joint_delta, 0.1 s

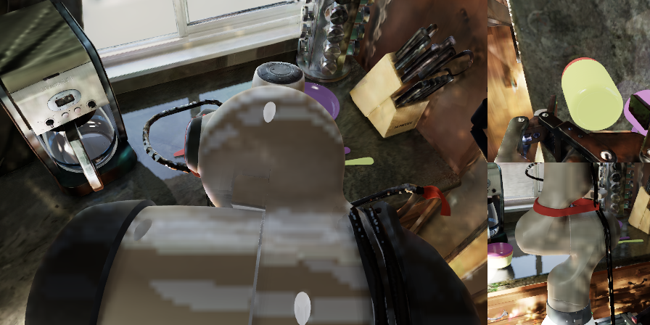R joints -15 -6 -13 -145 -1 140 68, 402 -209 282, 0 1 -100, 100 -8 0, 88. Camera -6 -8 1007, 56 -20 -80, -33 -94 0

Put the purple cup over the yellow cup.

R498482512493455498544499
